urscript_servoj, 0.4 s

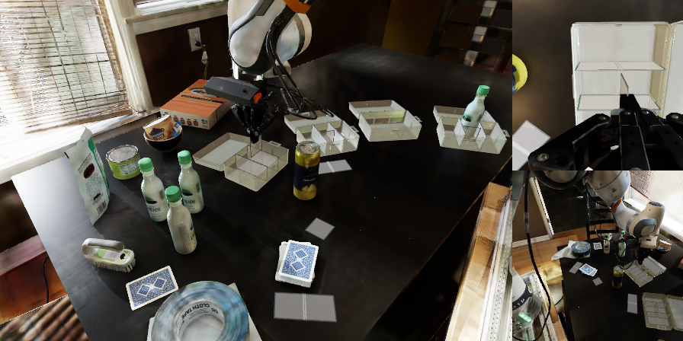R joints -12 37 6 -105 -5 142 88, 639 -72 111, 0 0 -100, 100 0 0, 1. Camera 195 495 546, 49 -63 -60, -80 -60 -3
servoj([-0.2047, 0.6513, 0.0975, -1.8371, -0.0960, 2.4791, 1.5337])
rq_move(252)

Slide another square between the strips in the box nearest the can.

servoj([-0.2023, 0.6634, 0.0955, -1.8390, -0.0983, 2.4933, 1.5363])
rq_move(254)
